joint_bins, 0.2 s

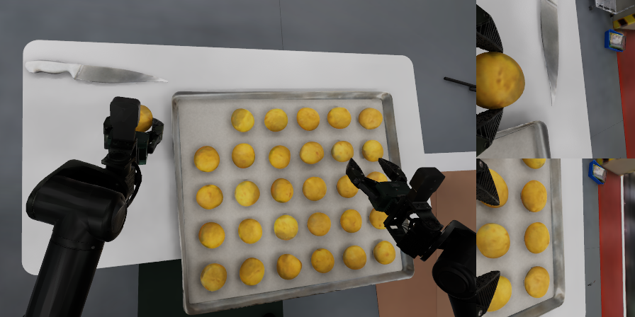R joints -7 -46 11 -110 -68 46 -32, 537 -325 129, 74 0 -67, 0 -100 0, 83. L joints -39 31 -29 -77 54 54 19, 639 265 75, 64 -6 -77, -10 -100 0, 68. Camera 449 196 857, 11 -23 -97, -2 -97 23

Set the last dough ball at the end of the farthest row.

128 128 128 128 128 128 128 222 122 107 126 131 113 136 127 175
